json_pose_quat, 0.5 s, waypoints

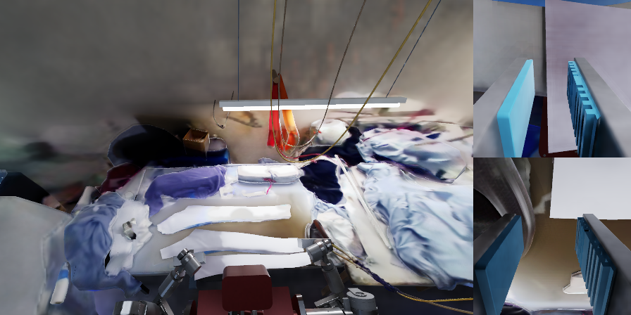R 401 -386 80, 42 -3 -90, 4 100 -1, 31. L 325 243 45, 20 1 -98, 10 -99 1, 19. Camera -69 24 1249, 70 -3 -71, -4 -100 0
{"right": {"position": [0.401, -0.386, 0.080], "rotation": [0.218, 0.020, 0.976, -0.011], "gripper": 0.031}, "left": {"position": [0.325, 0.243, 0.045], "rotation": [0.001, -0.994, -0.053, -0.098], "gripper": 0.019}}

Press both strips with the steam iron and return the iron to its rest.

{"right": {"position": [0.413, -0.443, 0.169], "rotation": [0.107, -0.096, 0.990, 0.003], "gripper": 0.063}, "left": {"position": [0.314, 0.241, 0.057], "rotation": [0.000, -0.993, -0.051, -0.106], "gripper": 0.028}}
